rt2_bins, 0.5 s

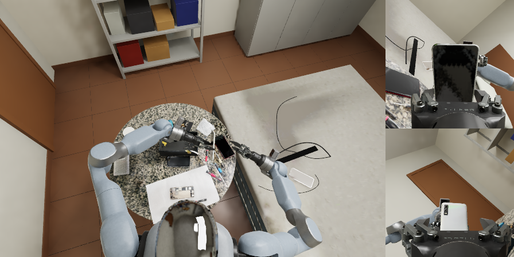R 519 -193 193, 35 90 27, 70 -6 -71, 94. L 506 -90 166, -16 -93 -34, -69 -14 71, 75. Camera 10 -14 1235, 49 3 -87, 7 -100 0

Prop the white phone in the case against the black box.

0 124 97 134 128 129 109 21 123 167 119 172 119 181 109
